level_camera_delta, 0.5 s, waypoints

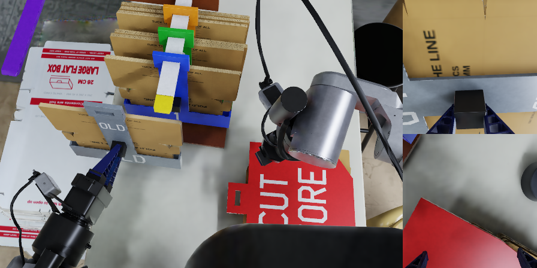R 172 779 272, -3 97 26, 88 -9 46, 84. L -166 752 251, 39 4 92, 0 -100 4, 26. Camera 891, 0 93 36, 100 0 0

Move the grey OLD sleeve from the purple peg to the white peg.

R534507538509540506501 L593499486501500500481
